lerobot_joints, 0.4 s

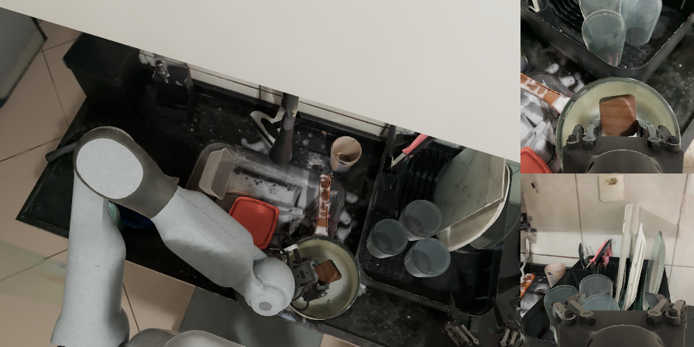R joints 32 -53 -68 128 75 -14 -28, 357 -441 255, 91 24 -34, 26 -97 0, 89. L joints 119 83 -93 -124 -150 9 -46, 319 -143 141, 38 -40 -84, -76 -65 -3, 49. Camera 127 -51 1164, 35 13 -93, 34 -94 0
{"right_j1.pos": 31.8, "right_j2.pos": -52.8, "right_j3.pos": -67.6, "right_j4.pos": 128.1, "right_j5.pos": 75.3, "right_j6.pos": -14.3, "right_j7.pos": -28.5, "right_grip.pos": 100, "left_j1.pos": 119.0, "left_j2.pos": 83.2, "left_j3.pos": -93.4, "left_j4.pos": -124.2, "left_j5.pos": -149.7, "left_j6.pos": 9.4, "left_j7.pos": -46.1, "left_grip.pos": 54}

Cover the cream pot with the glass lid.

{"right_j1.pos": 31.8, "right_j2.pos": -52.8, "right_j3.pos": -67.6, "right_j4.pos": 128.1, "right_j5.pos": 75.3, "right_j6.pos": -14.3, "right_j7.pos": -28.5, "right_grip.pos": 100, "left_j1.pos": 122.1, "left_j2.pos": 82.0, "left_j3.pos": -95.2, "left_j4.pos": -124.5, "left_j5.pos": -148.2, "left_j6.pos": 10.3, "left_j7.pos": -48.7, "left_grip.pos": 87}
